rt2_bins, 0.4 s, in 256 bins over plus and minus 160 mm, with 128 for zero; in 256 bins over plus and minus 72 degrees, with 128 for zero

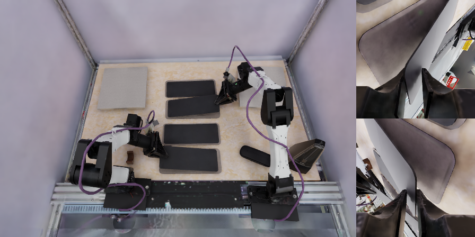R 435 -83 50, -6 78 -62, 5 -62 -79, 14. L 137 157 58, 3 -79 -61, 4 -61 79, 19. Camera -190 39 984, 48 7 -87, 7 -100 -4

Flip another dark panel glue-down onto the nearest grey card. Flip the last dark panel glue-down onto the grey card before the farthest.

0 127 129 129 128 128 128 102 129 124 128 128 128 128 200
